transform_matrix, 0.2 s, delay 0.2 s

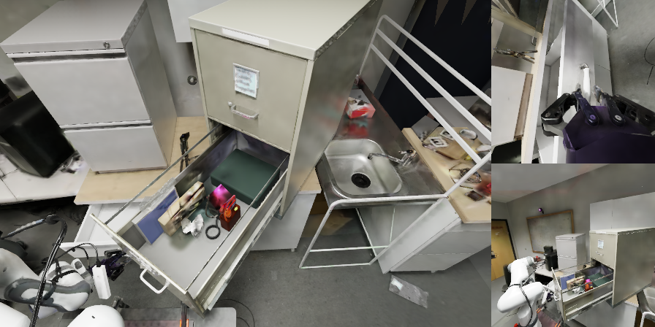R 415 195 -80, 72 -49 -49, -58 -3 -82, 37. Camera 8 -340 1006, 66 1 -75, 0 -100 0
matrix: -0.383 -0.577 0.721 0.415 -0.871 -0.035 -0.490 0.195 0.308 -0.816 -0.489 -0.080; gripper: 0.037

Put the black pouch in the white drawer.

matrix: -0.386 -0.573 0.723 0.408 -0.869 -0.037 -0.493 0.200 0.309 -0.819 -0.484 -0.070
